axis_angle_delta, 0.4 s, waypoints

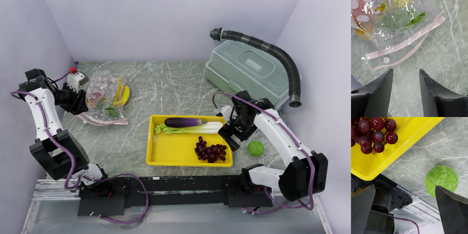R 156 -265 121, 7 10 -99, 69 -72 -2, 88. L 289 381 207, 51 -41 -76, -62 -79 1, 39. Camera -206 22 942, 51 -2 -86, -2 -100 1

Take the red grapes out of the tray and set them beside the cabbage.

right position: -1.1 9.4 1.5; rotation: -0.09 0.04 1.00 30.0; gripper: 8.8
left position: 0.0 0.0 0.0; gripper: 4.0
